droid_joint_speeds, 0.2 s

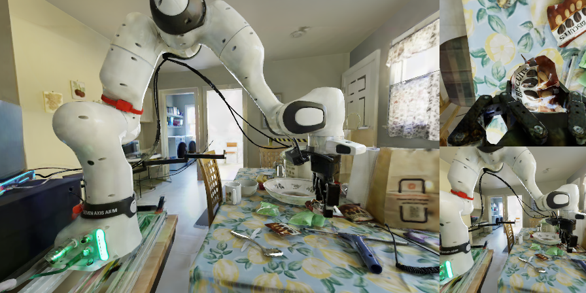R joints -1 24 -1 -116 0 141 15, 603 -14 138, 0 0 -100, 28 96 0, 63. Camera 273 -485 373, 6 99 -8, 100 -6 -3

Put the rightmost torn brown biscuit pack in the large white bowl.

[0.06, -0.02, 0.05, 0.03, 0.00, -0.02, 0.10, 0.75]
